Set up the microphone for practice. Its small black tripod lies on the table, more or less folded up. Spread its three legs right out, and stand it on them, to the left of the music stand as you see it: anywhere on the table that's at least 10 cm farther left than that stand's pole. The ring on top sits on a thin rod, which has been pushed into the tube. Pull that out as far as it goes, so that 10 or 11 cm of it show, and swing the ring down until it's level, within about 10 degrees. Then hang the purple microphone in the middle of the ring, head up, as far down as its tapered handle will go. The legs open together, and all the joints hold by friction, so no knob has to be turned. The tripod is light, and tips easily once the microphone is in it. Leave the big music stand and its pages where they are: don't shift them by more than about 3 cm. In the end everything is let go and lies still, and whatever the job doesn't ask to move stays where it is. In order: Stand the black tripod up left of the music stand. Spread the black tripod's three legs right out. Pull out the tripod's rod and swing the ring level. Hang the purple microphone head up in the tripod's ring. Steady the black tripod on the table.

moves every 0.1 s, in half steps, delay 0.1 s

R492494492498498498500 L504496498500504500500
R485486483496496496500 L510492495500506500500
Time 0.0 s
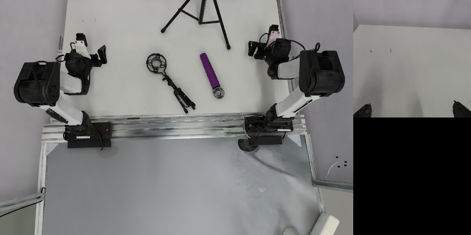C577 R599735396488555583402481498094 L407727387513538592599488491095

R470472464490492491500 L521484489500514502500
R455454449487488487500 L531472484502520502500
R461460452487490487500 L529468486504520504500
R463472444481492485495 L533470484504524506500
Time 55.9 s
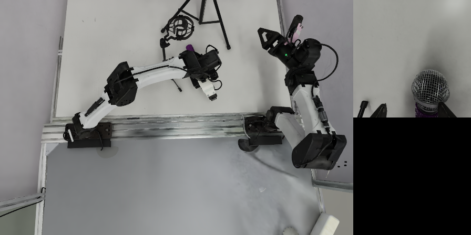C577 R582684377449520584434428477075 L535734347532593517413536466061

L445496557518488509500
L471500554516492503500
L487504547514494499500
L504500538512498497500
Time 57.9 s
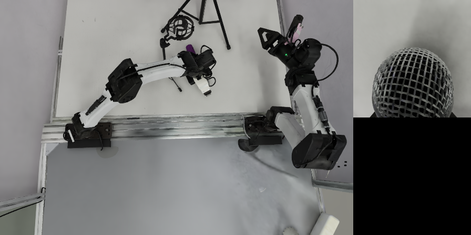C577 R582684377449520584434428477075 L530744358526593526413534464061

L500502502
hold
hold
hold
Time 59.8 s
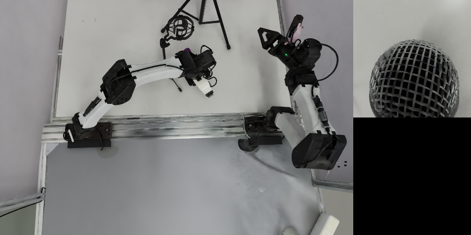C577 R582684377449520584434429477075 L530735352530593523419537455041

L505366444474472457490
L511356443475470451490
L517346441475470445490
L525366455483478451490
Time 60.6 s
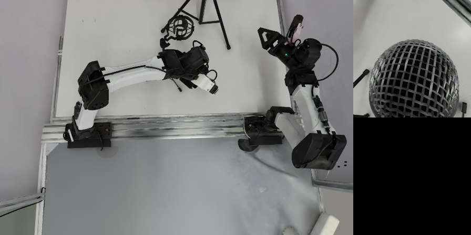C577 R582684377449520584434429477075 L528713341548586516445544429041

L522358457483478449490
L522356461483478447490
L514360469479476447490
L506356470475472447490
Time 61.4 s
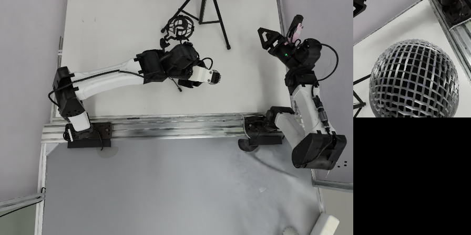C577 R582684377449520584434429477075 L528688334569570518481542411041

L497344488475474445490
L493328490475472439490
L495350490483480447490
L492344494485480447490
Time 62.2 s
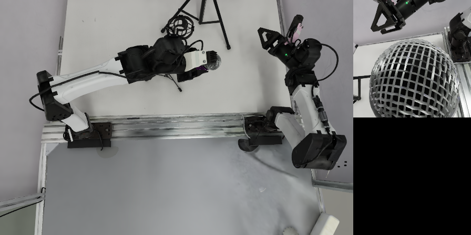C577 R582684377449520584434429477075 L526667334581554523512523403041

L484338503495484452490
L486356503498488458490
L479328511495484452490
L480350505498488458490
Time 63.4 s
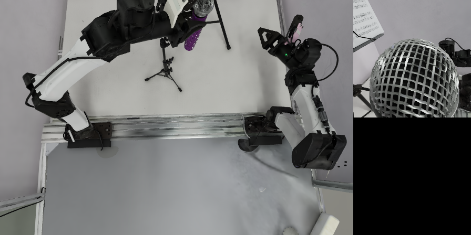C577 R582684377449520584434429477075 L518625350588528538538505408041

L471464550495504488490
L471460546499506486490
L469450546501506482490
L476444529503506482490
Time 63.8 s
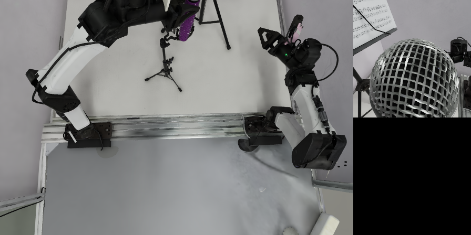C577 R582684377449520584434429477075 L513627362587531539541501409041

L483444519505506482490
L485444513507506482490
L483446517507504484490
L481444521509502484490
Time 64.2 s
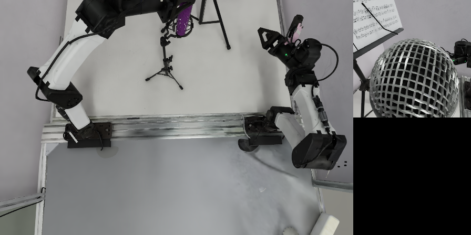C577 R582684377449520584434429477075 L511627367587531537540498408041

L483444519509502484490
L485446511509504484490
L486446507511504485490
L486446505511502487490
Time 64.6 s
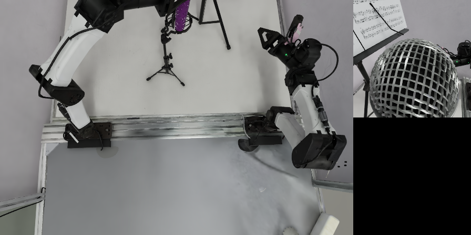C577 R582684377449520584434429477075 L510627371588530537540496409041

L488446507511502487490
L488446507511502487490
L488446503511502487490
L488448499511502487490
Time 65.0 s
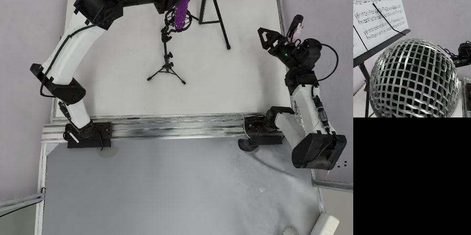C577 R582684377449520584434429477075 L509627373588530537540496409041

L490446495513502487490
L492446494513502487490
L492446494513502487490
L492446494513502487490
L492448494511502487490
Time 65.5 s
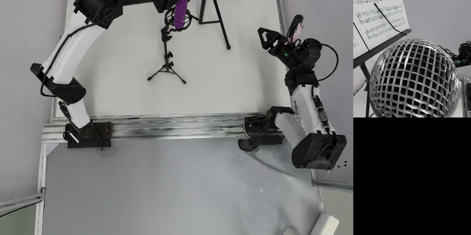C577 R582684377449520584434429477075 L509626374588530537540495408041

L492452494511502489490
L496464492509502490490
L498478492504502494490
L498490494
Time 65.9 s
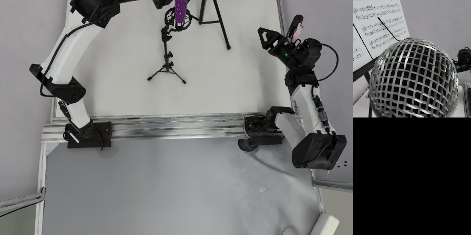C577 R582684377449520584434429477075 L508621374589524538539498408041

L496496494
L496498494
L496498496
L496498496
L496498496
L496498496
L496498496
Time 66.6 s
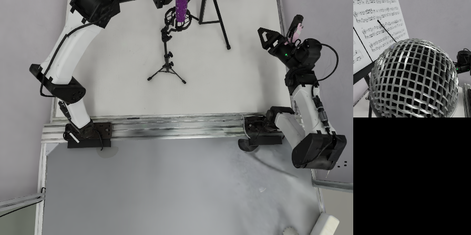C577 R582684377449520584434429477075 L508620374590523537539498408041

hold
L500504498
L502508500
L502508502
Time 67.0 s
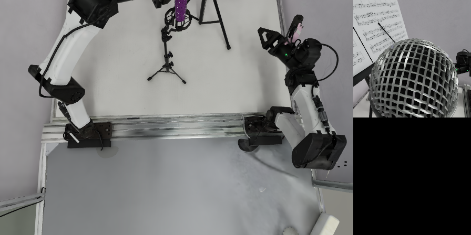C577 R582684377449520584434429477075 L508619373590522538539498408041

L502508502
L500510508498500502509
L497512516
L494514530496500500500
L492516540
L496518538
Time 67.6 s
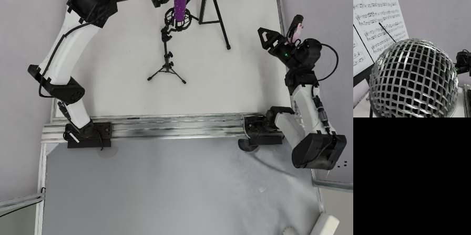C577 R582684377449520584434429477075 L506619374590522538539498408041

L502520538
L508522536494502500500
L510524539
L510524537
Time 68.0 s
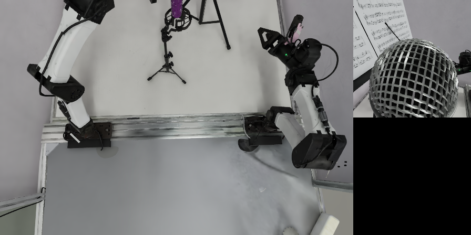C577 R582684377449520584434429477075 L504619377590521538539497408041

L510526533
L510524529
L508524529
L508524531
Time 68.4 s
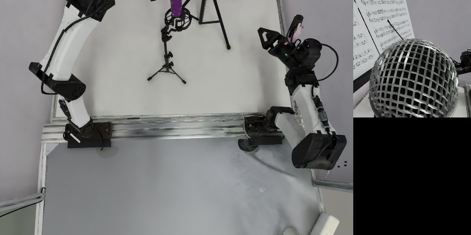C577 R582684377449520584434429477075 L504620379590522537539496408041

L510528533496500500500
L512530529
L515530527
L515532525
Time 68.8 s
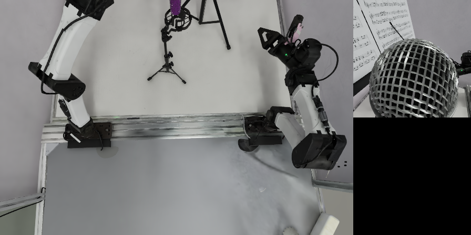C577 R582684377449520584434429477075 L503620380590521538539496408041

L515530525
L515530525
L513530525
L513530523
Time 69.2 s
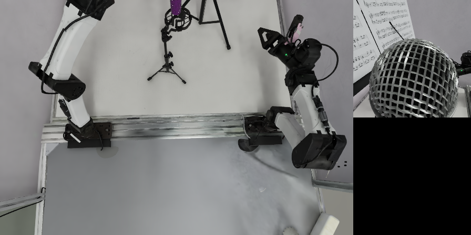C577 R582684377449520584434429477075 L504620381590521537539496408041

L509526519
L505514510
hold
L498492496
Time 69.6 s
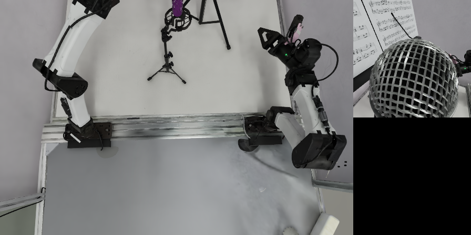C577 R582684377449520584434429477075 L505625384590523537539494408041

L498490496
L498490496
L498492496
L498492496
L498492496
L498492496
L498492496
L498492496
L496494496
L496496496
L496500494
L496504494
L496510494
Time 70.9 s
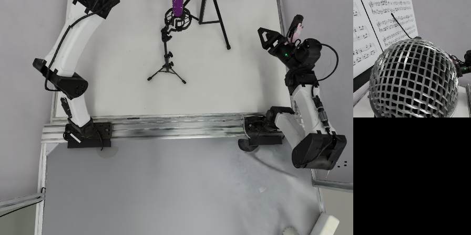C577 R582684377449520584434429477075 L505625384590523537539494408041

L496510492
L495502488
L493504488
L495504490
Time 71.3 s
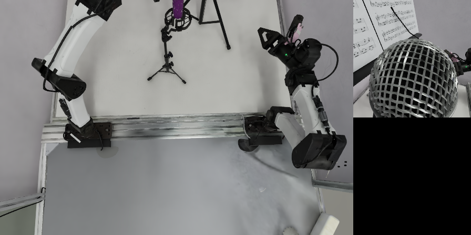C577 R582684377449520584434429477075 L506629384590524537539493408041

L495502490
L495498490
L495500488
L495500488
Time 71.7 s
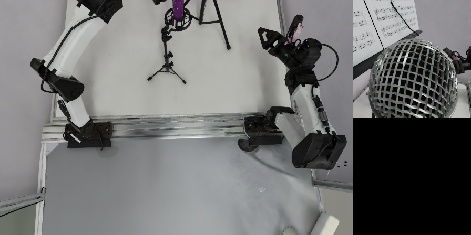C577 R582684377449520584434429477075 L506631384590524537539493408041

L493500488
L495500488
L495502488
L495502488
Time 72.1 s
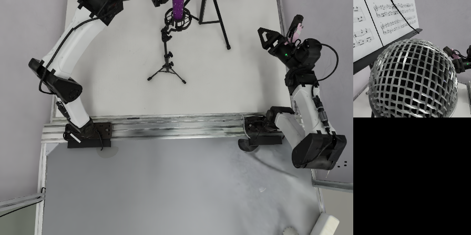C577 R582684377449520584434429477075 L506633384590524537539493408041

L495504488
L495504488
L495504488
L497502488
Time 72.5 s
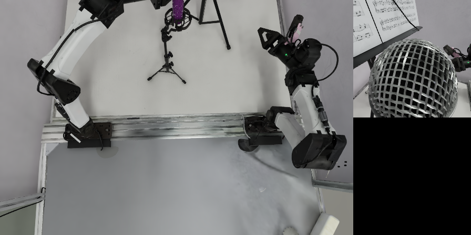C577 R582684377449520584434429477075 L505635384590524536539493408041

L497502488
L497504488
L495506490
L495506488
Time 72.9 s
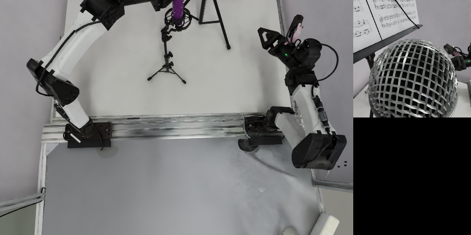C577 R582684377449520584434429477075 L505637384590524536539493408041

L497506488
L497510488
L497514488
L495520490
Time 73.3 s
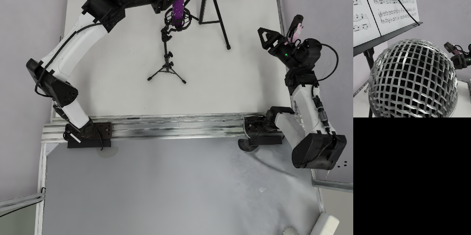C577 R582684377449520584434429477075 L505640384590524536539493408041

L497524490
L497524490504498496500
L497524488506498496500
L495524490506498494500
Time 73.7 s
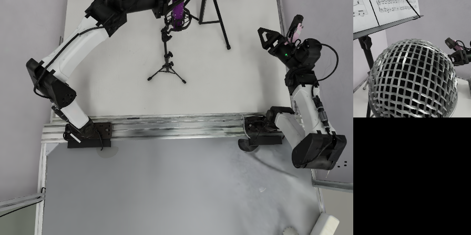C577 R582684377449520584434429477075 L505646384590524536539492408041

L497520490506498494500
L496518492506498494500
L496516492506498496500
L494508492506498496500
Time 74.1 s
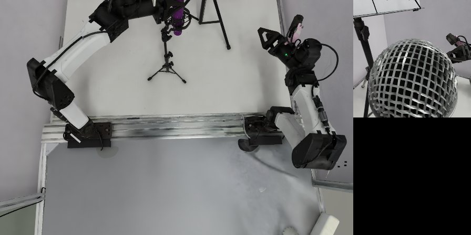C577 R582684377449520584434429477075 L505652384590523536539492408041

L494506492506498496500
L497504490504498496500
L497508490
L497508490
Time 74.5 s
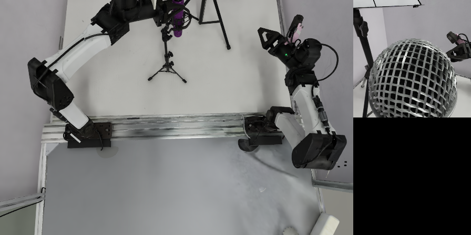C577 R582684377449520584434429477075 L505654384590522536539492408041

L495510490
L495510490
L495506490
L495500490
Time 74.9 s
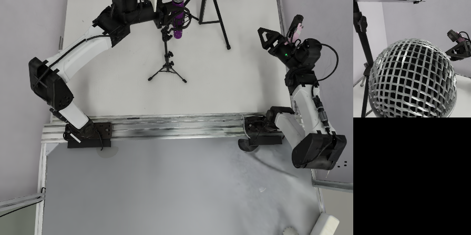C577 R582684377449520584434429477075 L505657384590522536539492408041

L495494490
L495494490
L495494490
L495494490
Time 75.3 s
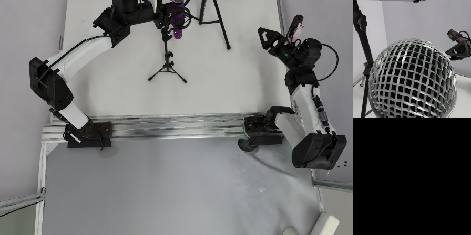C577 R582684377449520584434429477075 L505658384590522537539492408041

L494494492
L498494494
L500496496
L502498498
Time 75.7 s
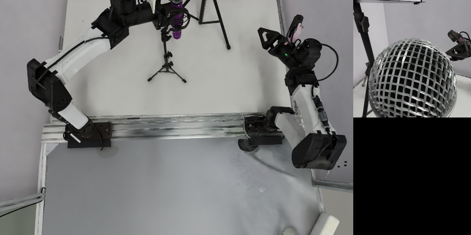C577 R582684377449520584434429477075 L504657383590521538540493409041

L502500496
L502498496
L502498496
hold
hold
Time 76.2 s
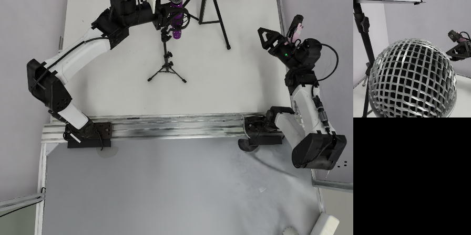C577 R582684377449520584434429477075 L504657383590521538540493409041

hold
L502502500
hold
L502506500
L502510500
L502510500
L502510500
L502510500
L500510500
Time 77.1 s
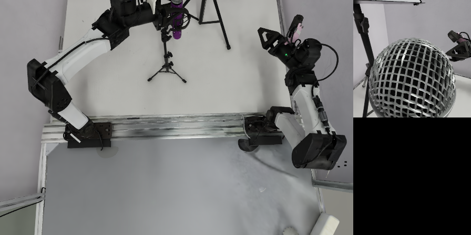C577 R582684377449520584434429477075 L504657383590520538540494409041

L500510500
L500510500
L500510500
L500510500
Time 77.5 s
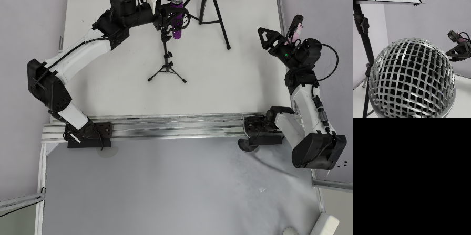C577 R582684377449520584434429477075 L504657383590520538540494409041

L500510500
L500508500
L500508500
L500508500
L500508500
L500508500
L500508500
L500506500
L500506500
L500506500
L500506500
L500506500
L500506500
R490504495502498498500 L500504500
R480508491504496496500 L500502500
R455518479509492490500 L502500500
R436530468513490485500 L502492500
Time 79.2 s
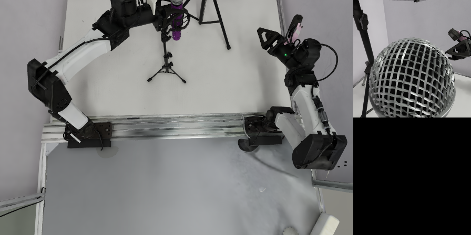C577 R580683376448519583434429475075 L504659383590522538540493409041

R447534473511494485500 L502488502
R451534475513496483491 L502486502
R455532479515500481491 L502484502
R443538475517498477494 L502484502504500496500
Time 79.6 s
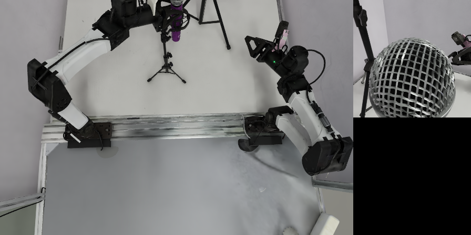C577 R570687371442517580433434466070 L504659382590523538540492409041

R434538468519494475495 L502484502504500496500
R439536473521498475500 L502484502504500496500
R443534477521500475500 L502484502504500496500
R441536479521502475495 L502484502504500496500
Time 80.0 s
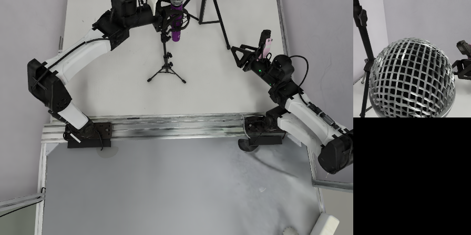C577 R557691364437517576431444454063 L504659382590523538540492409041

R441538481521502475495 L502484502504500496500
R445540481521502477500 L502484502
R445536483523502479495 L502484502
R443532485525502479495 L502484502
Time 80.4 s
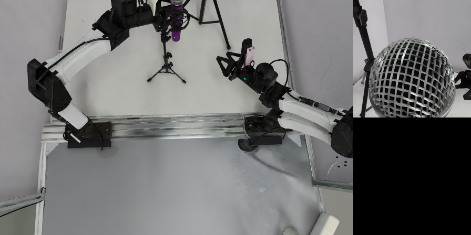C577 R544698358434519572428456446058 L504659382590523538540492409041

R439522485525500483500 L502486502
R437522486525498483495 L502490502
R437518488527498485500 L502496500
R432512490527498489500
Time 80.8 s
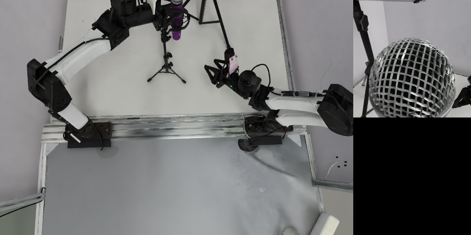C577 R533706354432522570427469439052 L504658383590521538540493409041

R424502492527496491495
R418494493526496493495
R420492496526496495500
R420502500524496493500
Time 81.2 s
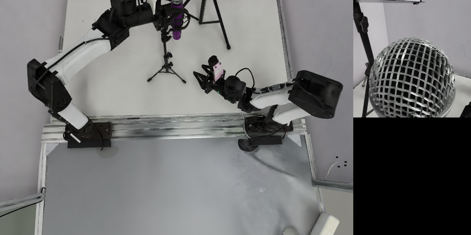C577 R521712351430523568428481433046 L504657383590521538540493409041

R420512504523496489500
R436508506519496491500
R441506515516496493495
R451506519514498495495
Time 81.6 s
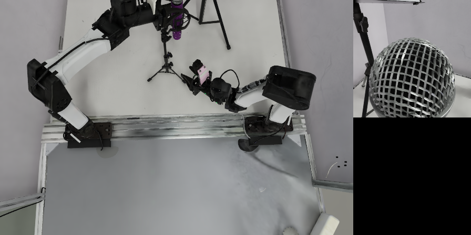C577 R509715351429521567430490429045 L504657383590521538540493409041

R451510523512498495500
R465508518508498494500
R473506517508498496500
R475504515506496496500
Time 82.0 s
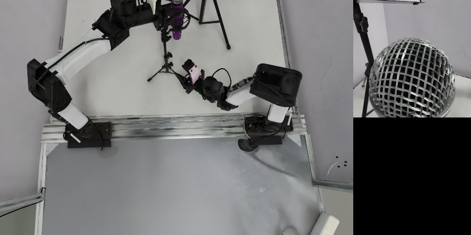C577 R502717353428519567431495428042 L504657383590521538540493409041

R475510517504496496500
R479512517504498496500
R483510517
R487510513
